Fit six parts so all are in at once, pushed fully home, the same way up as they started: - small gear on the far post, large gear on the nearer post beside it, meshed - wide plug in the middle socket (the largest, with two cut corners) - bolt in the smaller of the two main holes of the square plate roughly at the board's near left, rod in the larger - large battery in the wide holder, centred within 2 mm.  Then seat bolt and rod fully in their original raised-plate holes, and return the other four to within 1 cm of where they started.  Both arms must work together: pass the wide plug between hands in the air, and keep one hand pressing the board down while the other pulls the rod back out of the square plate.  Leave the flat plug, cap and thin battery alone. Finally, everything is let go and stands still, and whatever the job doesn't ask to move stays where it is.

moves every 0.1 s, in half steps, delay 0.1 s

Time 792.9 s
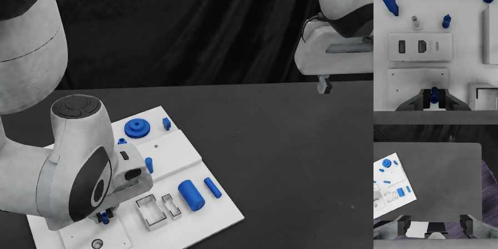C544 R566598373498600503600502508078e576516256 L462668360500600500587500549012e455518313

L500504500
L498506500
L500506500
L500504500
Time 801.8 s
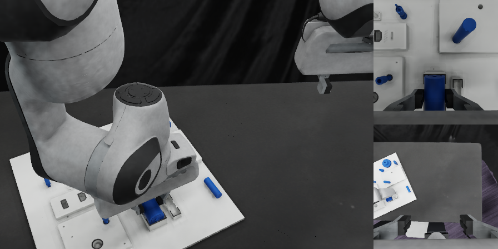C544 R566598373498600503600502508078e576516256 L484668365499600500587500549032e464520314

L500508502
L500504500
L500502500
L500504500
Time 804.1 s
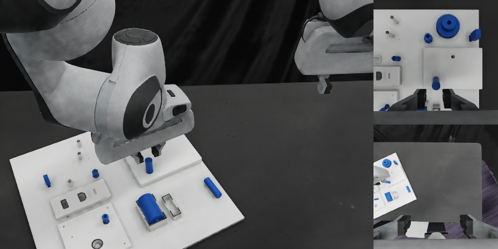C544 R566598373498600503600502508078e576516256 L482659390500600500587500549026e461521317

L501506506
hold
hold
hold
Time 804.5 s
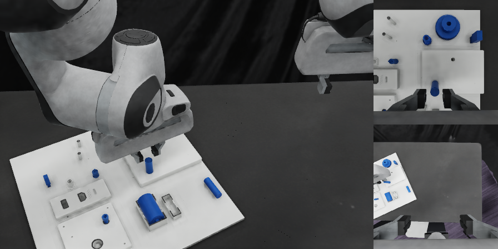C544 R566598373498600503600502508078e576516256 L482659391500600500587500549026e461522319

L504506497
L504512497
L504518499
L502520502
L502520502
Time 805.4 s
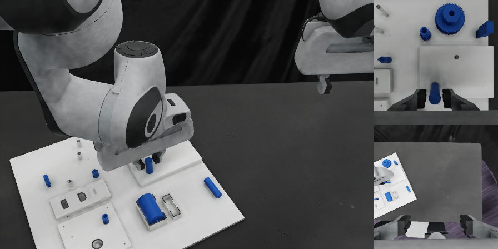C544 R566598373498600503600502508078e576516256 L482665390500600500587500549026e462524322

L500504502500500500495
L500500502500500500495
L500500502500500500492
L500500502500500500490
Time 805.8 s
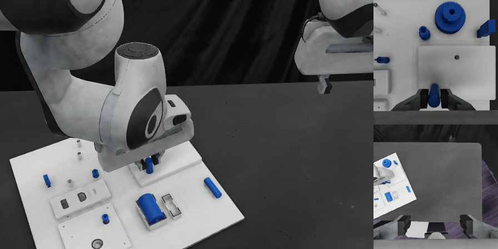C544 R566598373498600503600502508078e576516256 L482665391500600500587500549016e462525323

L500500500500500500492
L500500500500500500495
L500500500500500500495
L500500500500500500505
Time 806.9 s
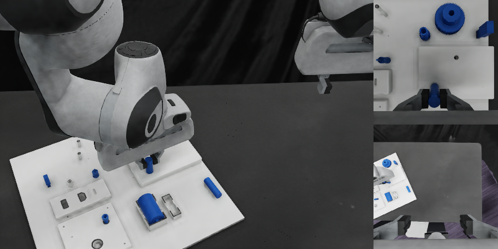C544 R566598373498600503600502508078e576516256 L482664390500600500587500549016e462524321

L499464492
L496460489498500498500
L483464464495500497500
L472470444493502495500
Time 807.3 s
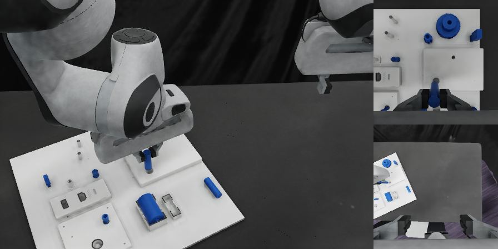C544 R566598373498600503600502508078e576516256 L481656388501600498587500549016e459519314

L456486415491502494500
L452494403489500494500
L448500396488500492500
L448498396488500492500
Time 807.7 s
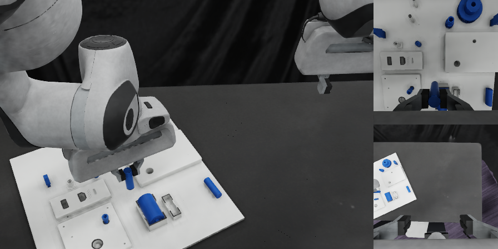C544 R566598373498600503600502508078e576516256 L471655369505599490587501549016e455514303

L451498401488500492500
L453500409489500494500
L465518433493500495500
L473534450495500497500
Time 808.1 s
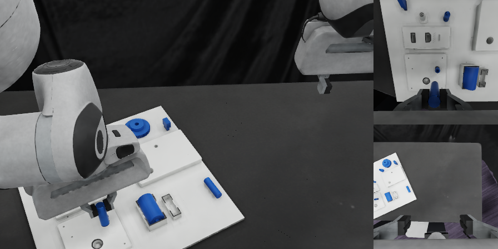C544 R566598373498600503600502508078e576516256 L462656351510598482587500549016e452511295

L487540476
L495536493
L500516502
L502504502
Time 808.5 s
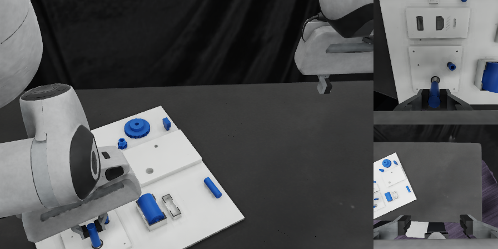C544 R566598373498600503600502508078e576516256 L460662347510598481587500549016e453512299

hold
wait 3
L500506500
L498510500
L498512502
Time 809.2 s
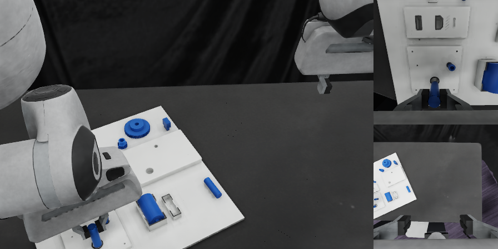C544 R566598373498600503600502508078e576516256 L460663347510598481587500549016e453513301

L499510506
L499506506504500501500
L497504505507500503500
L500504498516500509500
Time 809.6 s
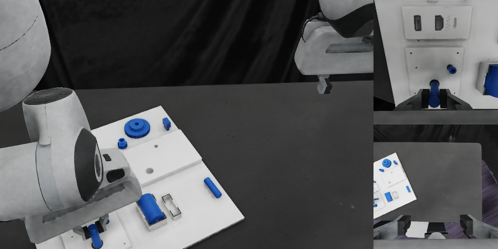C544 R566598373498600503600502508078e576516256 L460664348509598483587500549016e454513303

L503502495523500514500
L505504493525500514500
L503506493520500511500
L501506496509500504500
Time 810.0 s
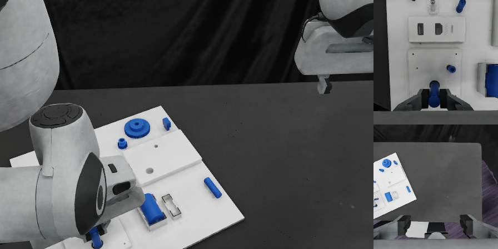C544 R566598373498600503600502508078e576516256 L460664347501600498587500549016e455514303

L500504498
hold
hold
hold
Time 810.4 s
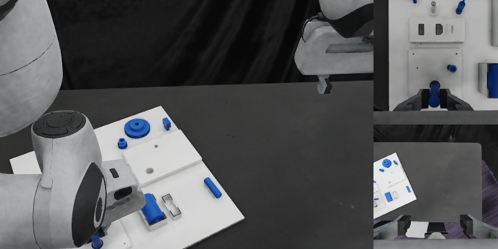C544 R566598373498600503600502508078e576516256 L460665347500600500587500549016e456514304

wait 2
L500502500
hold
L500504500
L500506500
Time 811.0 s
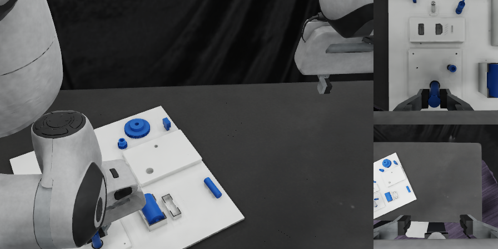C544 R566598373498600503600502508078e576516256 L460665347501600500587500549016e456514304

L500506500
L500504500500500500514
L500502500500500500509
L500502500500500500506
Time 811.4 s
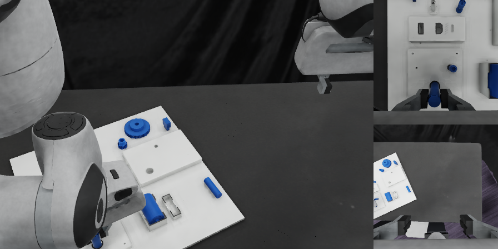C544 R566598373498600503600502508078e576516256 L460666347501600500587500549028e456514305

hold
hold
hold
hold
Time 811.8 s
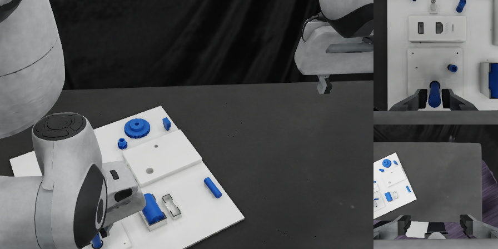C544 R566598373498600503600502508078e576516256 L460666347501600500587500549023e455514304

L500486502
L500472500
L503458518
L503458536
L502480579
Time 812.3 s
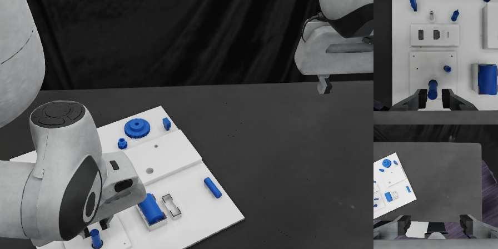C544 R566598373498600503600502508078e576516256 L461659351501600500587499549023e454513300

L507500604
L510516622
L510516624
L509510626
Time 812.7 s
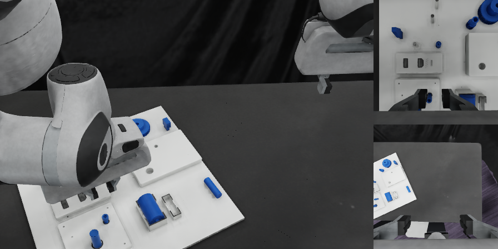C544 R566598373498600503600502508078e576516256 L462660374500600500587499549023e456517310

L508510624
L510512620e524542567
L509512616e524546563
L507512596
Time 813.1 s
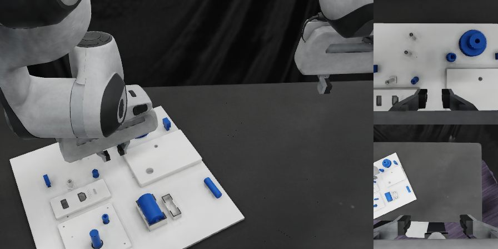C544 R566598373498600503600502508078e576516256 L464662399501600500587499549023e459525323

L505512580
L501518549
L501520530
L502514510
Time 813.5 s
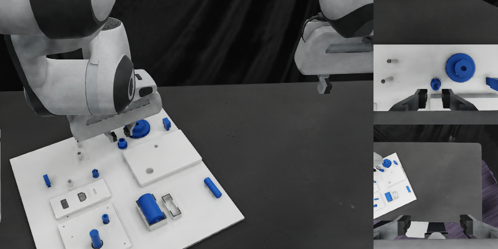C544 R566598373498600503600502508078e576516256 L465666411500600500587500549023e461531331

L499502504
L498496502
L498496500
hold
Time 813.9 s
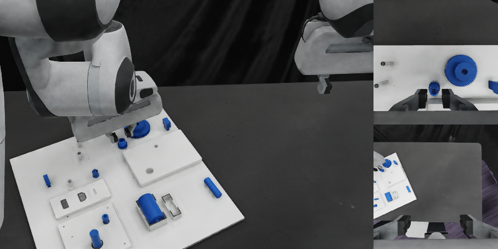C544 R566598373498600503600502508078e576516256 L465667412501600500587500549023e462532332

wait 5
L500506500
L500512500
L500516500
L500516502
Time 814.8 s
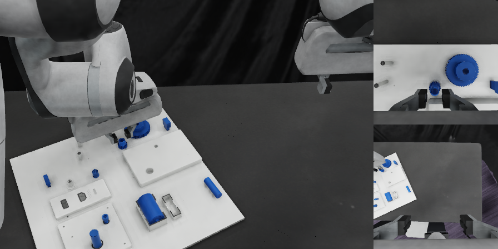C544 R566598373498600503600502508078e576516256 L464668411500600499587500549023e462533332

L500512502
L501512504
L501508504500500500495
L501506504500500500495
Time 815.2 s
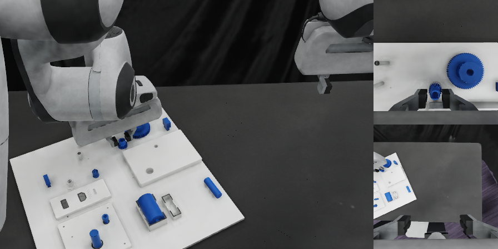C544 R566598373498600503600502508078e576516256 L464670412500600499587500549022e462534334

L500502502502500500490
L500502500500500500492
L500502500500500500495
L502502500500500500493
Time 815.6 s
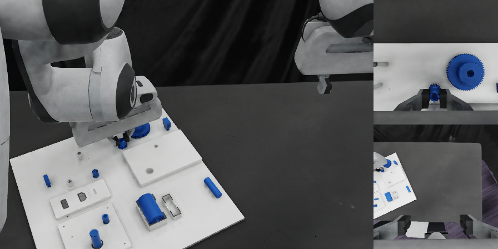C544 R566598373498600503600502508078e576516256 L464670412500600500587500549015e462534334

L500502500500500500495
L500500500500500500495
L500500500500500500505
hold
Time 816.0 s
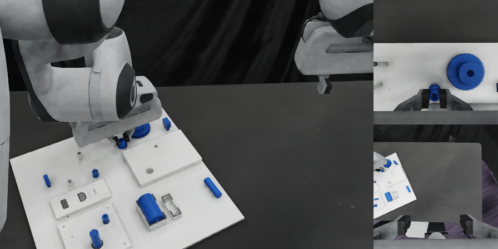C544 R566598373498600503600502508078e576516256 L464670412500600500587500549015e462534334

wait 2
L500490500
L500478500
L482464499
L460458495
L434466494
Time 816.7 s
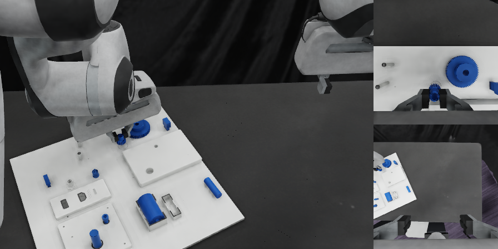C544 R566598373498600503600502508078e576516256 L463666412501600500587500549015e461532332

L423474492
L428486493
L438492493
L465506496
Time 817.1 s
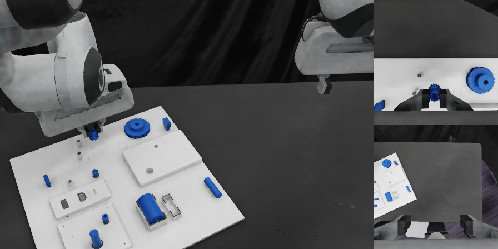C544 R566598373498600503600502508078e576516256 L448662411500600500587500549015e455529329

L481514497
L496512501
L498504502
L498494502
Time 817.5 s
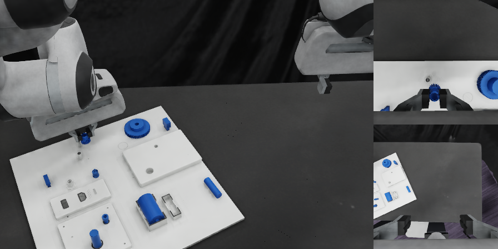C544 R566598373498600503600502508078e576516256 L444664410500600500587500549015e454530331

L500496500
hold
hold
hold
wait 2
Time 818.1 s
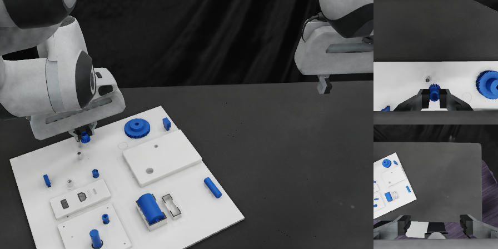C544 R566598373498600503600502508078e576516256 L444664410500600499587500549015e453530331

hold
L487500504
L475502509
L471504509
L479506508
L495508505
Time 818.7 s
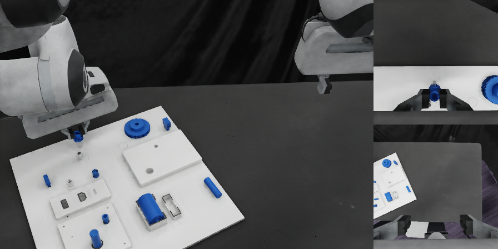C544 R566598373498600503600502508078e576516256 L439664411500600499587500549015e452530331

L501510504
L500512502
L500514502
L500512502
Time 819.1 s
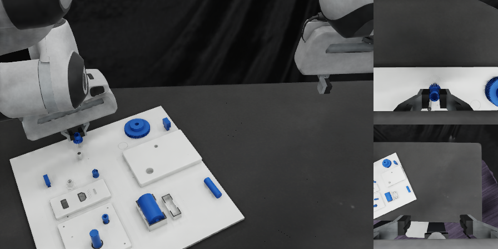C544 R566598373498600503600502508078e576516256 L439666411500600499587500549015e452531332

L501512504
L501506504
L498504502
hold
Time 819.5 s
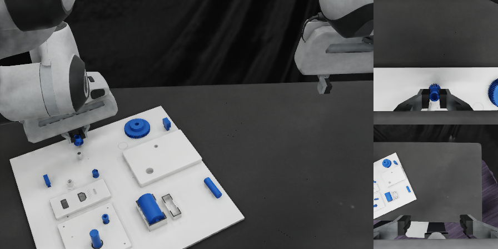C544 R566598373498600503600502508078e576516256 L439667411500600499587500549015e452532334

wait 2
L500506502
L500510502
L500514502
L500514502
L500510502
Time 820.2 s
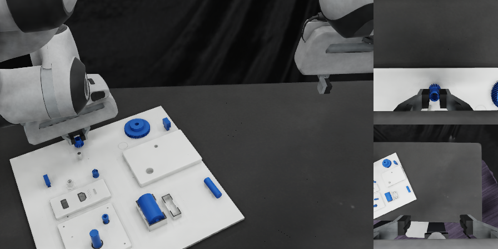C544 R566598373498600503600502508078e576516256 L439669411500600499587500549015e452533334

L500506502
L500504502
L500504502
L498504502500500500514
L498502502500500500509
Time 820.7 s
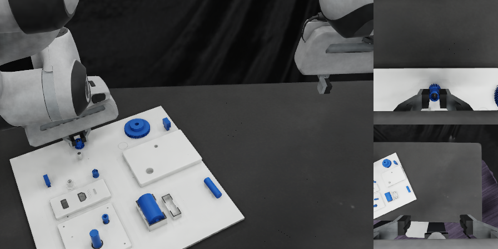C544 R566598373498600503600502508078e576516256 L439670411500600499587500549017e452534335

L500500502500500500506
hold
hold
hold
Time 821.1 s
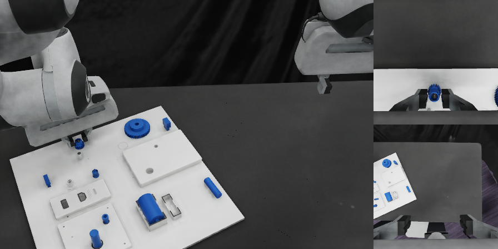C544 R566598373498600503600502508078e576516256 L439670412500600499587500549022e452534335

hold
L500488500
L500476500
L520468509500500500522
L541470515500500502522
L574484527500500502511
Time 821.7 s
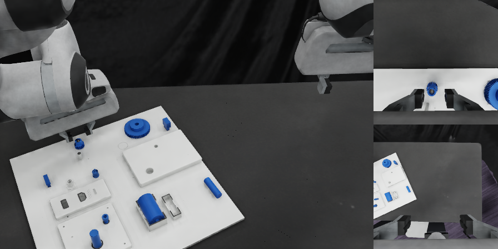C544 R566598373498600503600502508078e576516256 L443665414501600500587499549045e454532333

L588492535
L591498540
L587500541
L573502533
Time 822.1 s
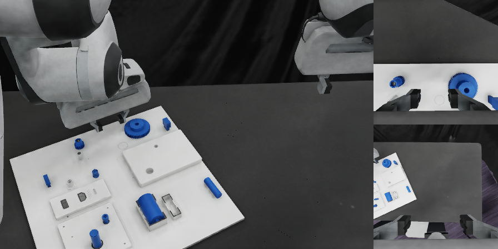C544 R566598373498600503600502508078e576516256 L460664420500600500587500549043e460534334

L560504528
L536512518
L523516512
L507510505
